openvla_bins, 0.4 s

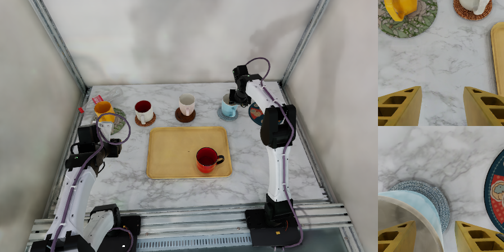R 244 -117 1077, 5 22 97, 99 12 -8, 35. L -309 70 849, -2 -14 99, 100 -1 2, 36. Camera 897, 1 -57 -82

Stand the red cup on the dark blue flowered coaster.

112 127 77 138 109 101 98 128 128 128 128 128 128 99
